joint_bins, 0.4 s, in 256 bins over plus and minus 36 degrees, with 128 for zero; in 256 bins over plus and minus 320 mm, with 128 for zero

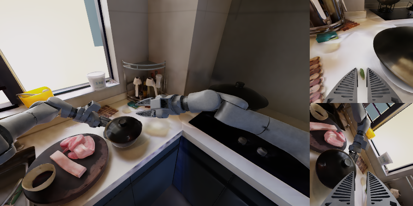R joints -10 -53 -49 -127 3 -19 34, 551 97 218, 44 79 -42, 65 4 76, 34. L joints -4 51 62 -46 -37 0 -65, 655 278 17, 35 -66 -66, -88 -47 1, 26. Base. Camera 46 23 580, 84 -1 -54, 0 -100 1

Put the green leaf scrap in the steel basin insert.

128 128 128 128 128 128 128 74 128 128 128 127 128 129 129 42 128 128 128
